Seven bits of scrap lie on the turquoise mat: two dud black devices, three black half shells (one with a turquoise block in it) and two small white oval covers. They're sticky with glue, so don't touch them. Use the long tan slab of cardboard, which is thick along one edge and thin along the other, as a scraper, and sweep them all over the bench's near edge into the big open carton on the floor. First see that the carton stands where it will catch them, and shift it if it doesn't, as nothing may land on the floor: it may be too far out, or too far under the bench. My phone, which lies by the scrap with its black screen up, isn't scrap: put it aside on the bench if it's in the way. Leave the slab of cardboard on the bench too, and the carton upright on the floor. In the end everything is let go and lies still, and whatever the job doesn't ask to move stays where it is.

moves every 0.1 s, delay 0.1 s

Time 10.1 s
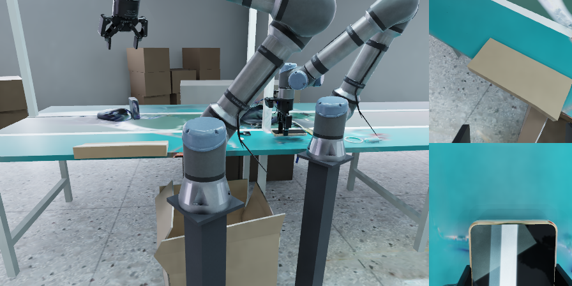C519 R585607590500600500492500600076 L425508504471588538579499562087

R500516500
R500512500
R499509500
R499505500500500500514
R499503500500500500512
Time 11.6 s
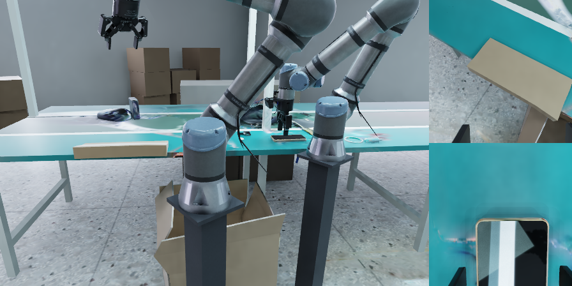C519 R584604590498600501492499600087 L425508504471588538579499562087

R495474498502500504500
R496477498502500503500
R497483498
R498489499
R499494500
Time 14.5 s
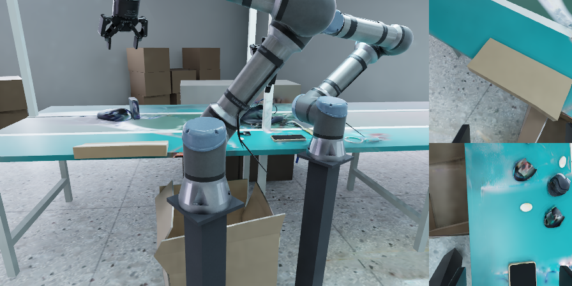C519 R555544561483596522496477597087 L425508504471588538579499562087

R504442479501500512500
R505454486500499510500
R504467491499499508500
R503479495499499505500
R502488498500500503500
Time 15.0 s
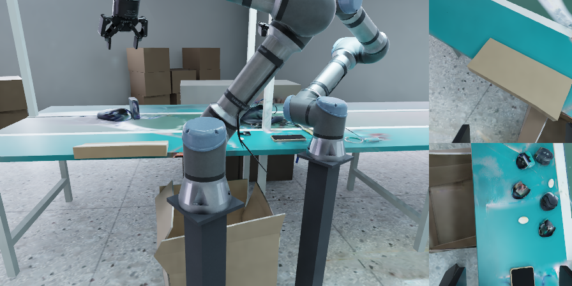C519 R556529556473594522498477597087 L425508504471588538579499562087

R501494499
R500497500
hold
hold
hold
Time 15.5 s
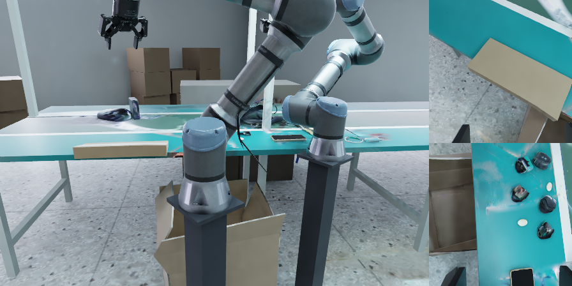C519 R556527556472593522498476597087 L425508504471588538579499562087

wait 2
L496504502501500499500
L485516506503499496500
L469536513507498491500
L452560520512496486500
L439586526517494480500
L432610529522491475500
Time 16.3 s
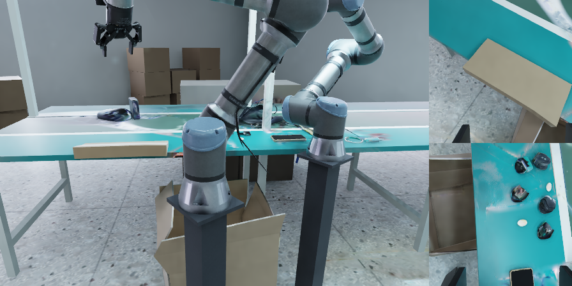C519 R556527556471593522498476597087 L417517507477587544577489563087

L446592523518493480500
L450606522521491477500
L457618520524488474500
L469596515520490478500
L476608515524487475500
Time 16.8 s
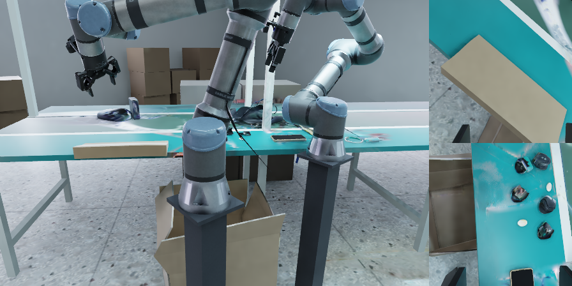C519 R556527556471593522499476597087 L400550514493579561564457563087

L487613514527485472500
L497619514531482469500
L510617513534479467500
L521604512535477467500
L530586510534477468500
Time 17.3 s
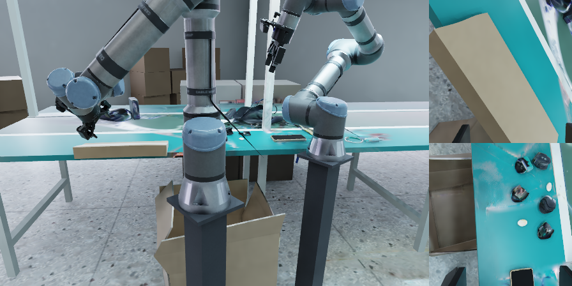C519 R556527556472593522498476597087 L398584518501557582535423553087

L533566508531478471500
L533547507527480475500
L529531505522483480500
L522518504517487485500
L514510502511491491500
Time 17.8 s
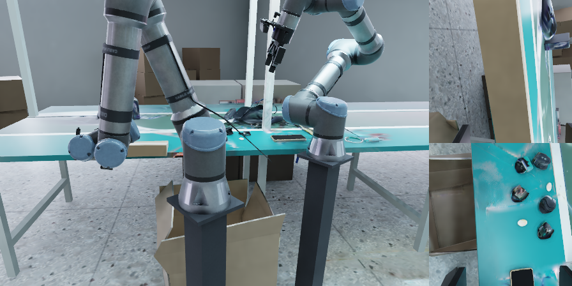C519 R556527556472593522499476597087 L407601521494532595503405532087

L508505501506495495500
L504502500503497497500
L502501500
hold
hold
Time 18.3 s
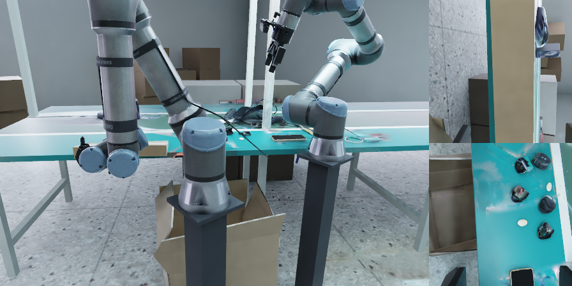C519 R556527556472593522499476597087 L409602521491527596497404527087

hold
hold
hold
L498502506
L497503511
L496505517
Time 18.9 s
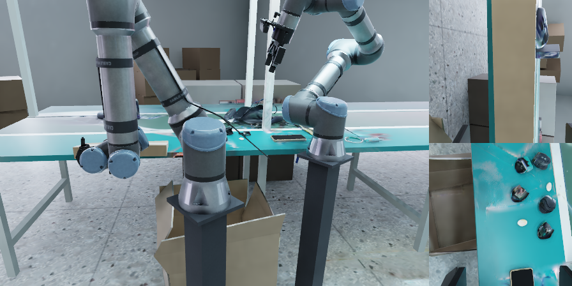C519 R556527556472593522499476597087 L409603521491527596497404526087

L495506520
L496505518
L496505518
L496505519
L496506521
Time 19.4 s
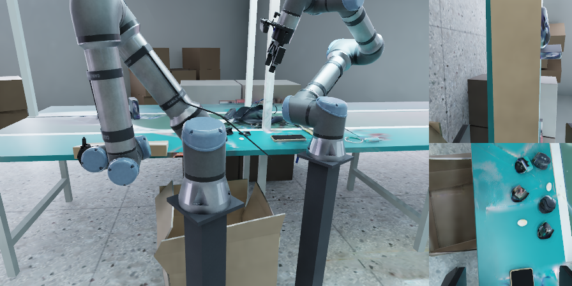C519 R556527556472593522499476597087 L407604527491527596497404527087

L496506522
L497505518
L497505519500500501492
L498505520500500501492
L498504517500500501492
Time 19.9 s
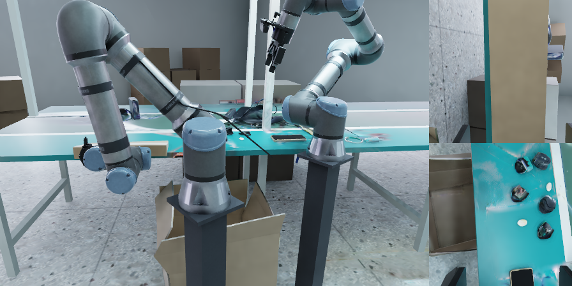C519 R556527556472593522499476597087 L406606533491527596497404527087

L499504514
L499504512500500500485
L499503508500500500460
L499502506500500500460
L499501503500500500460
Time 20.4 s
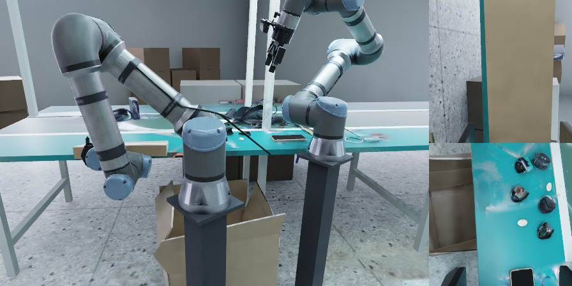C519 R556527556472593522499476597087 L406607536491527596497404526068

L500501502500500500460
L500501501500500500460
L500500501500500500460
L500500500500500500460
L500500500500500500460
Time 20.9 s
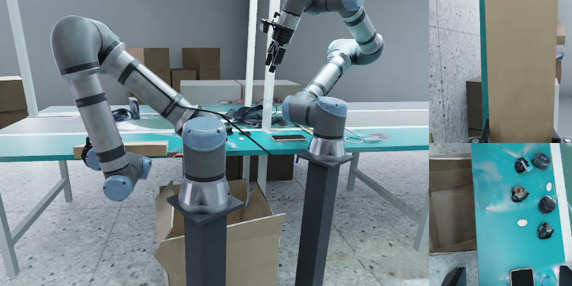C519 R556527556472593522499476597087 L406607537491526596497404526049

L500496500
L500492500
L501487500499500500490
L502481500498500500490
L503478501497500500490
L504476501496500500490
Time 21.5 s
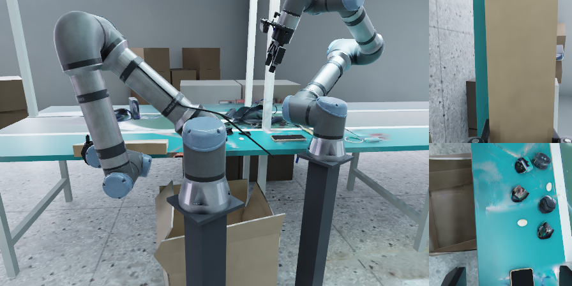C519 R556527556472593522499476597087 L406604537491527596497404527049

L504476501496500500490
L505475501496500500490
L505475500496500500490
L504480500497500500490
L506481501495500500490
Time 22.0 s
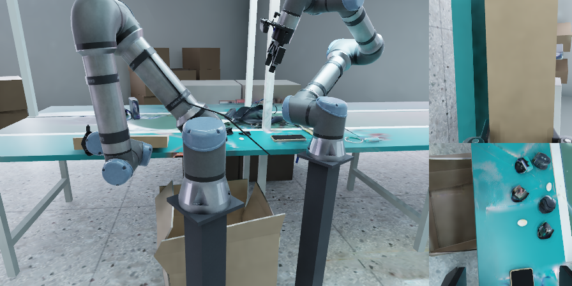C519 R556527556472593522499476597087 L407597537491532594497405531049

L507481502494500499490
L509480503492500499490
L510479503491500499490
L511478503491500499490
L511479503490500499490
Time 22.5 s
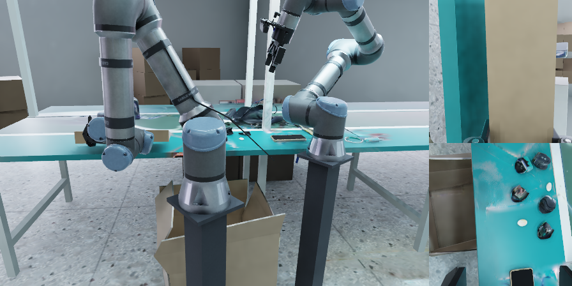C519 R556527556472593522499476597087 L409591538491539592496408538049

L511479503490500499490
L512479503490500499490
L512479504490500499490
L512478504489500499490
L512478504489500499490
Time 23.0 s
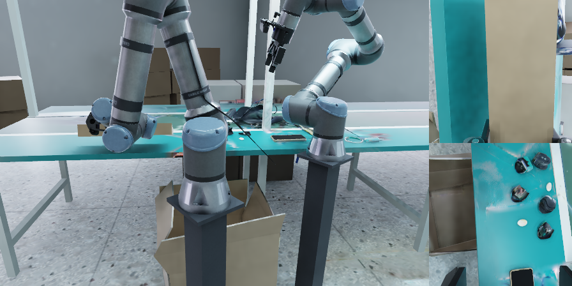C519 R556527556472593522499476597087 L412585539492548587495412548049

L511480503490500499490
L511480503490500499490
L511479503490500499490
L511479503490500499490
L511478504490500500490
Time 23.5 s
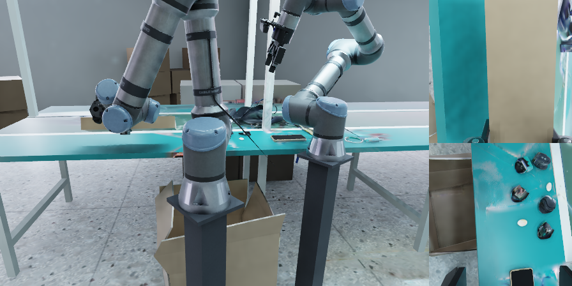C519 R556527556472593522499476597087 L416579540493557581494418557049

L511478504490500500490
L510480503491500500490
L510480503490500499490
L511479503490500499490
L511479503490501499490
